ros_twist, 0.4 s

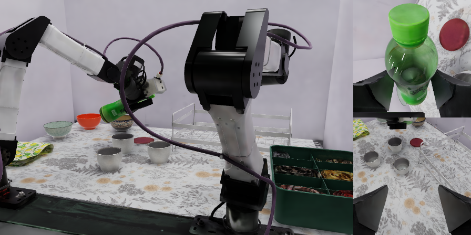R 278 -213 255, 57 81 -16, 82 -57 0, 86. L 471 135 170, 89 6 -44, -38 -44 -82, 57. Camera -545 -325 374, 94 27 -23, 27 -96 0

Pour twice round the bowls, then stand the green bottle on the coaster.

right_twist: {linear: {x: 0.000, y: 0.000, z: 0.000}, angular: {x: 0.00, y: 0.00, z: 0.00}}
right_gripper: {position: 0.086}
left_twist: {linear: {x: 0.068, y: 0.015, z: -0.014}, angular: {x: -0.67, y: -0.03, z: 0.01}}
left_gripper: {position: 0.017}
